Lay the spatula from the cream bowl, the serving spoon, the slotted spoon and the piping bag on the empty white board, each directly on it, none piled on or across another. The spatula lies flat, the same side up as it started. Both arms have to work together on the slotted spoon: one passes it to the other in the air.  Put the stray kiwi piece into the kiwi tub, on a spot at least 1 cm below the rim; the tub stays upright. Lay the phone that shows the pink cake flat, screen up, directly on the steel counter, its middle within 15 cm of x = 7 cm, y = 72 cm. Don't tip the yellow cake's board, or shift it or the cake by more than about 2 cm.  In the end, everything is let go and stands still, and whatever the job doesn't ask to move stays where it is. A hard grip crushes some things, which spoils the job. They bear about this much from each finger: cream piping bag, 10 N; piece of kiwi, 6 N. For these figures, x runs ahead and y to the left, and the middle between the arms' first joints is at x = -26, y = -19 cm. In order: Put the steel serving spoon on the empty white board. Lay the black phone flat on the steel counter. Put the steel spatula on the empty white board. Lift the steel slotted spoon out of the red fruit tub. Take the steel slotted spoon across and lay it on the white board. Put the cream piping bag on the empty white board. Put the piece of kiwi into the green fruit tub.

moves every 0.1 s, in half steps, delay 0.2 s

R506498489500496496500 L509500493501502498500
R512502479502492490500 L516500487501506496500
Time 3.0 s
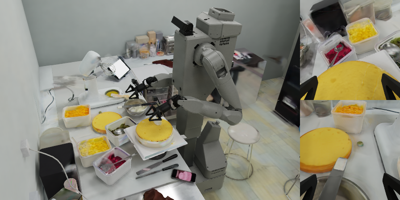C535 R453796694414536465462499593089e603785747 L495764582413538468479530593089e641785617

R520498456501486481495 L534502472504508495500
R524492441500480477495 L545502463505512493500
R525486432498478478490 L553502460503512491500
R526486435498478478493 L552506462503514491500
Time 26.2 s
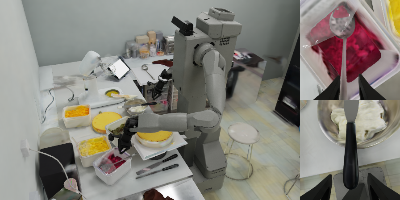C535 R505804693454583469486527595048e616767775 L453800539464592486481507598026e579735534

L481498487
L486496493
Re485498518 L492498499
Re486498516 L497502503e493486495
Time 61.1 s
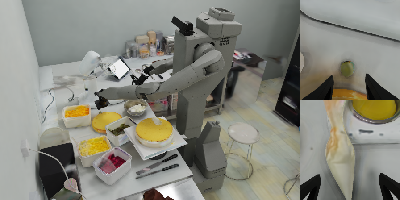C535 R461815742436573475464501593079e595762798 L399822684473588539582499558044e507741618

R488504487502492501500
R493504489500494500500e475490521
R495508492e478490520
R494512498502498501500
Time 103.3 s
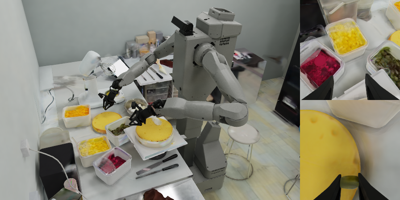C535 R409814672451581468449503586023e501762776 L468762566418557503503500600044e613719526

R541482436498484495500e473484488
R549486431498482493500e467478486
R538480437498482495500
R524472441496486499500
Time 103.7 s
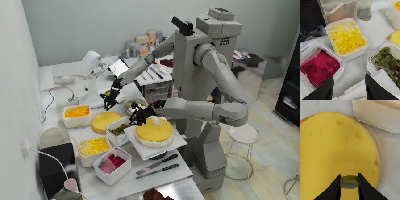C535 R416811662457583464441505581023e497760774 L468762566418557503503500600044e613719526

R531480439496486499500
R544490433498482495500e465480479
R551492429498482495500e461474477
R539478433499486497500
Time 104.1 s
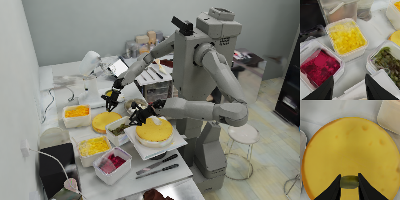C535 R421807652462583459434507575023e493758770 L468762566418557503503500600044e613719526

R523462436499490502500
R532470435500490500500e469484463
R548480432501490498500e467482462
R544476437503492499500
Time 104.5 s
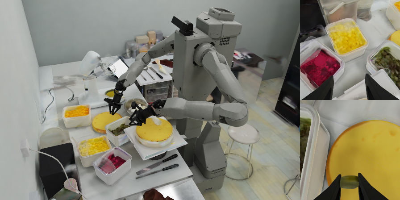C535 R429804641467584456428508569023e488756765 L468762566418557503503500600044e613719526

R533464440503498503500
R542468437506498502500e473488452
R554476435506498502500e468482448
R548472434505498504500
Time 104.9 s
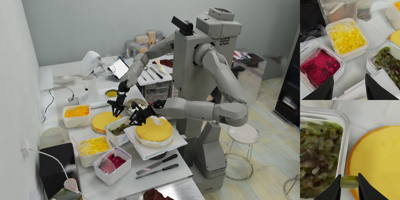C535 R436801630468585458426505567023e483755757 L468762566418557503503500600044e613719526

R530484436502498505500
R531512439504498501500e480490444
R520548463e480484463
R501560481
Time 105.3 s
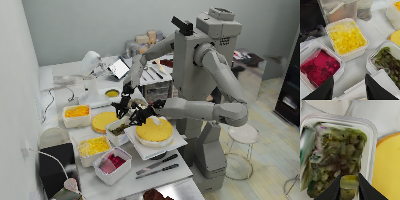C535 R443797620466586461426501567023e480753748 L468762566418557503503500600044e613719526

R482552491
R487562500
R504552495e493494491
R515544495e490490492
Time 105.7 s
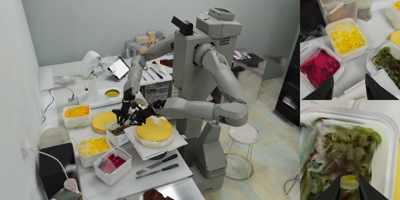C535 R444808615466586463426500567023e478752742 L468762566418557503503500600044e613719526

R508516495499498497515
R495490490497500501515
R499494491497500501509
R504500495e487482495
